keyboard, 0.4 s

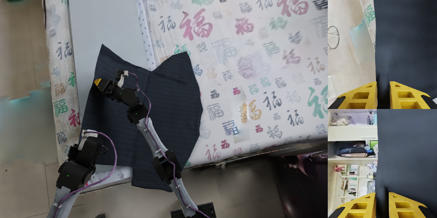R -282 938 327, -88 -4 47, -4 100 0, 9. L -328 920 49, -43 79 43, 84 52 -13, 9. Camera 1200, 1 98 22, 100 -1 0

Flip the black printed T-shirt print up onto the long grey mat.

R> r1 x8 L> x9
